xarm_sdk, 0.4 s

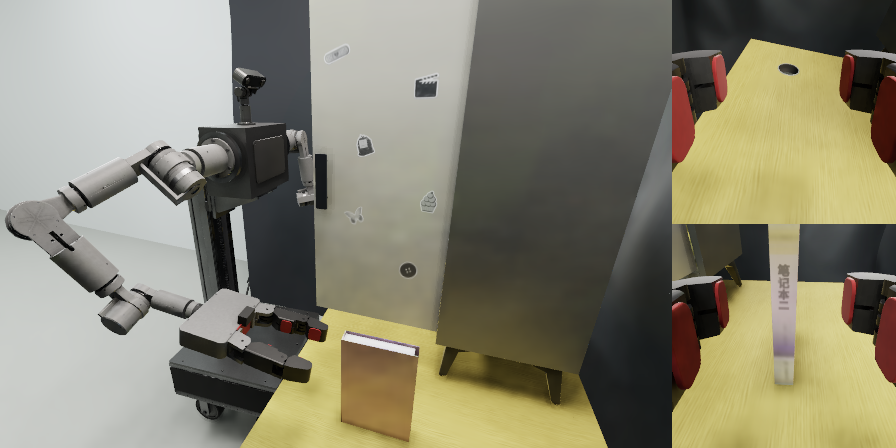R 540 -574 184, 98 3 -18, 4 -100 0, 106. L 765 249 191, 94 -4 -34, 0 -99 12, 106. Base. Head 0 34. Camera 757 -1132 707, -26 90 -34, 96 28 0
right.set_servo_cartesian([539.9, -573.5, 184.3, 178.5, -79.9, 3.6])
right.set_gripper_position(850)
left.set_servo_cartesian([764.5, 249.0, 191.0, 160.7, -68.9, 18.3])
left.set_gripper_position(850)
base.move(0.0, 0.0, 0.0)
head.move(0.0, 33.9)

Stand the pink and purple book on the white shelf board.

right.set_servo_cartesian([548.2, -571.5, 186.4, 179.6, -80.0, 2.5])
left.set_servo_cartesian([764.5, 249.1, 191.0, 160.9, -69.0, 18.1])
head.move(0.0, 33.8)
